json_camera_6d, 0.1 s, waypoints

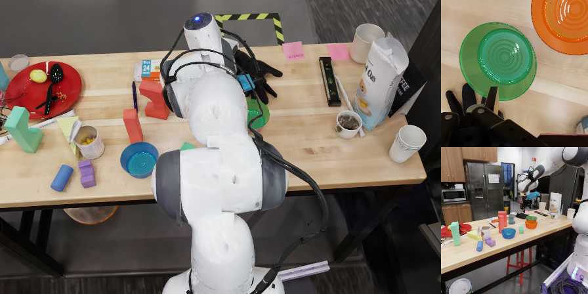R 26 -137 1230, 24 47 85, -94 34 7, 88. Camera 1128, 0 -52 -86
{"arm": {"position": [0.026, -0.137, 1.230], "rotation": [0.255, 0.814, -0.522, -0.937, 0.341, 0.073], "gripper": 0.088}}

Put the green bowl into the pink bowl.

{"arm": {"position": [0.026, -0.139, 1.231], "rotation": [0.256, 0.816, -0.518, -0.939, 0.337, 0.067], "gripper": 0.088}}
